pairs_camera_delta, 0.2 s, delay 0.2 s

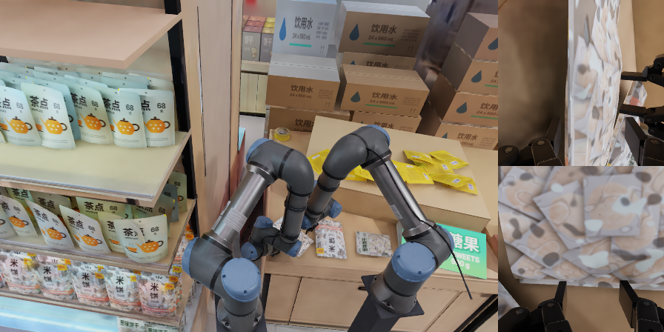R 283 333 1671, -7 78 62, -74 -46 49, 49. L 193 381 1605, 64 3 77, 41 -86 -30, 60. Camera 1165, 5 -77 -64

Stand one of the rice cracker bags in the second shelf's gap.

R: position x=+0 y=+0 z=+0 rotation rx=+0.1 ry=+0.0 rz=-0.1 | L: position x=+4 y=-3 z=+3 rotation rx=+0.1 ry=+0.1 rz=-0.1 grip=-1
